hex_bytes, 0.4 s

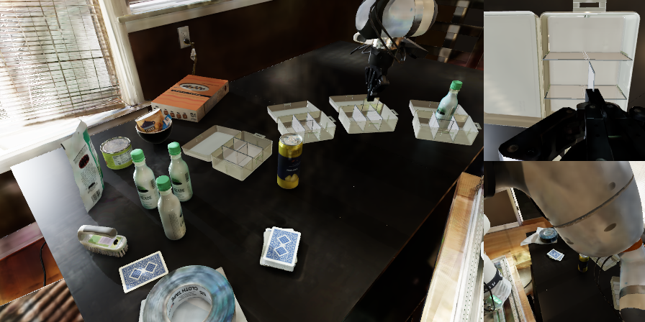R 406 441 913, -1 100 4, 6 4 -100, 1. Camera 546, -2 60 80, 100 3 0

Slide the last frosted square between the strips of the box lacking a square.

7FD7FF7FC800800800FFE
